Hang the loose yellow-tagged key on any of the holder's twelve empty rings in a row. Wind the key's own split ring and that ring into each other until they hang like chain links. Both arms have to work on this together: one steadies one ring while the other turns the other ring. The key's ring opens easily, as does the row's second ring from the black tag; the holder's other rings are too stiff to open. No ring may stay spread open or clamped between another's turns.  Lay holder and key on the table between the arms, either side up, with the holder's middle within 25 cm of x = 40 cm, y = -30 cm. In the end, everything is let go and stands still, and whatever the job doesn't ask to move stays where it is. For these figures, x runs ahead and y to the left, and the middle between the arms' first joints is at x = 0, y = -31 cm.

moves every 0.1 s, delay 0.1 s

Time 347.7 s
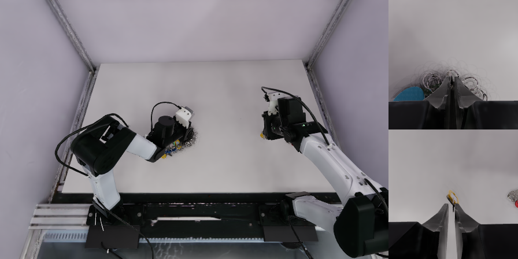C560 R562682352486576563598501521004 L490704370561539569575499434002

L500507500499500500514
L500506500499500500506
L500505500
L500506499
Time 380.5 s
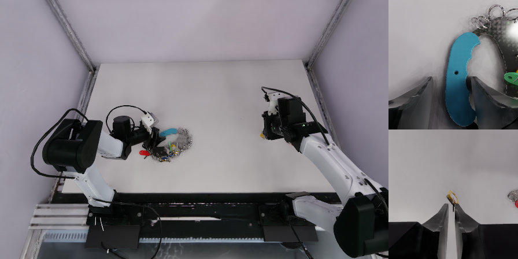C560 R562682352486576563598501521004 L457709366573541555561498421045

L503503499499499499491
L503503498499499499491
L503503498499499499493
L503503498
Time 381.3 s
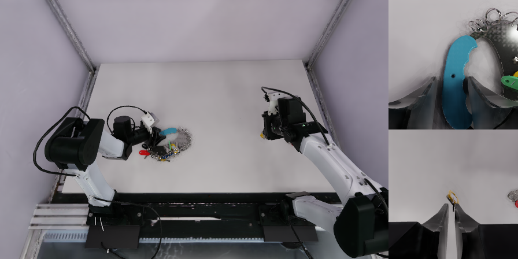C560 R562682352486576563598501521004 L458709367574539555561498421035

L499503497498499501492
L498503497
L498503497
L498503497
L498503497499499501485
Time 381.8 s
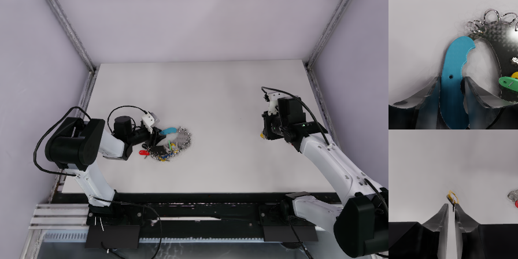C560 R562682352486576563598501521004 L459709367574539555561498421028

L499503497499500501485
L499503497499500501486
L499503497
L499503497
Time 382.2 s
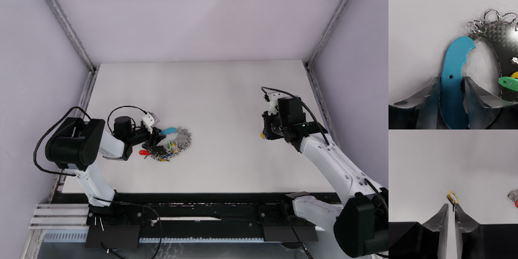C560 R562682352486576563598501521004 L459709367573539556561498421028

L500503497
L500503498
L500503498
L500503498
L500502498
L500502498
L500502498
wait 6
R496500501498499499498 L507498498499498500490
R493501502496498498498 L514495496499496500490
R490501503493497498498 L525494494499493500490
R487498504493497497498 L532494494499490499490
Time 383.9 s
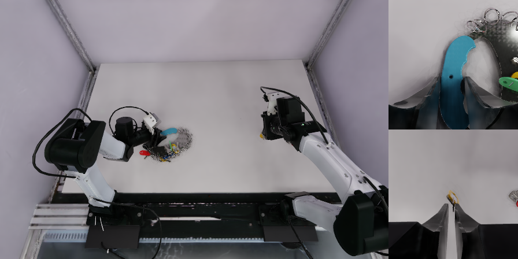C560 R561683352485578561597501522004 L460709365571541557562500422028

R487496504493497497498 L535494496499487497490
R488497502493497497498 L535494498499485496490
R489498501492498497498 L533494500500483495490
R490499500491498497498 L533494502500482495490
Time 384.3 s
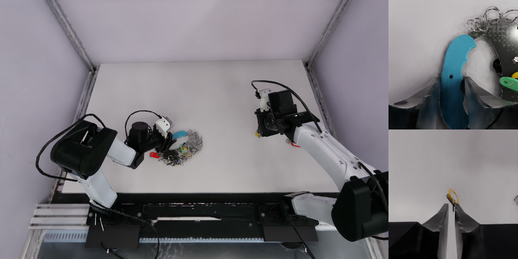C560 R557682354484582554596500528004 L473709361566544561568502426028

R489499500491498497498 L533494503500482495490
R489499500491498497498 L534494504501482494490
R489500500491498496498 L535494506500482494490
R489500499491498496498 L537495506500482494490
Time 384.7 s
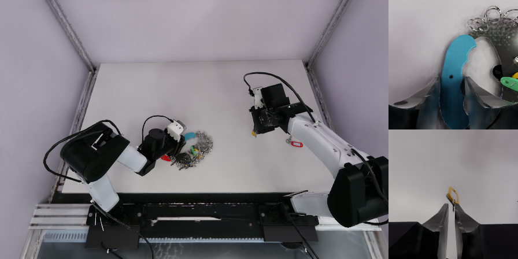C560 R553682355484586548595500531004 L482709358558544568575504434028

R489500499491498496498 L538495506500482493490
R489499499491498496498 L538496505500481493490
R490499499491498496498 L539497504500482493490
R490500498491498496498 L539497503499482493490
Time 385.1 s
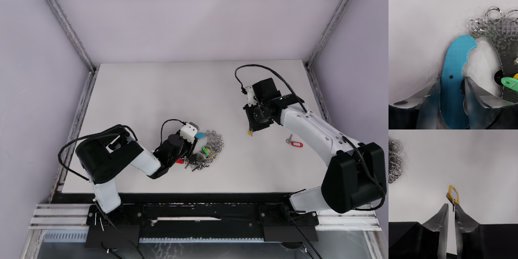C560 R549682356485590542594500534004 L492709356549543576583506444028

R490500497491498496498 L538499502499484493490
R491500496491498496498 L534500502499485493490
R493500496493499497498 L527500503499488493490
R495500496493499497498 L524501502499490493490
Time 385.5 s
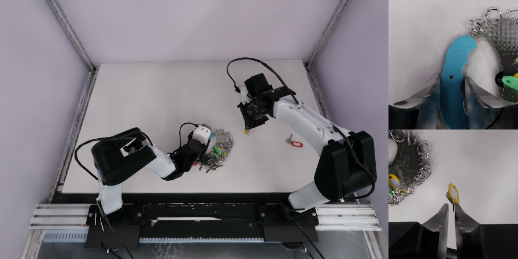C560 R546682357485592535593500538004 L502709355538541583589508455028

R495500496493500497498 L522501502498492492490
R494499497493499497498 L524501501498493492490
R495500497495500498498 L520501502498495492490
R497500495495500498498 L520502501498497492490
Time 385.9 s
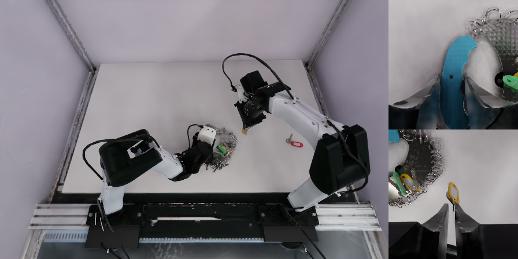C560 R544682357486594531592501539004 L505709355531541586592508462028

R497500495495500498498 L520502501498497492490
R495499497494499497498 L523502500498498492490
R495499497495499498498 L522502500498498492490
R495500497495499498498 L522503500498499492490
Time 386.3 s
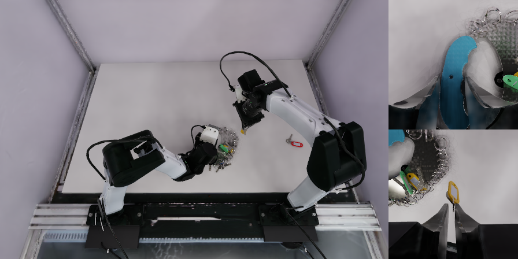C560 R543682358487595528592501540004 L507709355528540587594509466028

R496500495494499498498 L522503499498499492490
R496499496495499498498 L521503499498500492490
R497500496496499498498 L519503499497500492490
R499500494496500498498 L518503500497501492490
